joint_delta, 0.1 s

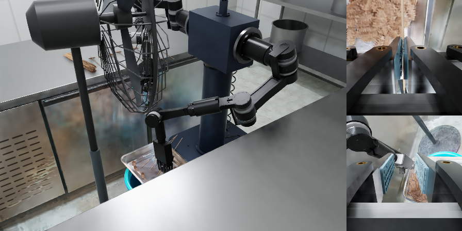R joints -9 29 -120 82 33 51, 417 -30 741, 40 68 -61, 31 -73 -61, 28. L joints 25 92 -39 120 -80 -51, 461 205 419, 4 26 -97, -9 96 25, 1. Camera 1024 1099 1522, -46 -69 -56, -83 56 0

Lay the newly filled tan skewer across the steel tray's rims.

R500500500500500500502 L507506511508507508499
